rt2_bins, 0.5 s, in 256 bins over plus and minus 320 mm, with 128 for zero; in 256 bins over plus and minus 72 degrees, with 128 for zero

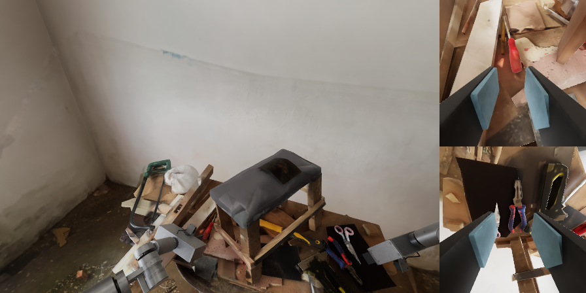R 408 -487 145, 24 16 -96, -31 95 8, 41. L 524 86 63, 59 -38 -71, -54 -84 0, 29. Base. Camera 64 2 793, 82 -1 -57, 0 -100 1

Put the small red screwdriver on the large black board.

0 128 128 128 128 128 128 125 131 125 125 127 127 131 163 128 128 128
